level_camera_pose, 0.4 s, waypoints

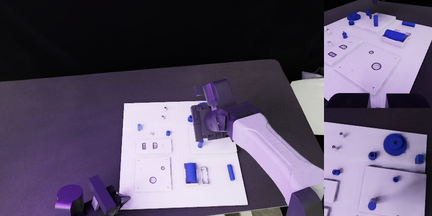R 137 709 387, -11 86 50, 98 2 18, 57. L -107 798 224, 75 38 54, 58 2 -81, 0. Camera 814, 0 82 57, 100 0 0
R534677347489586550598502518057 L473699306575538554558502419000

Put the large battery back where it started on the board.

R525684323497593538600501504056 L473701305574541553559500419000
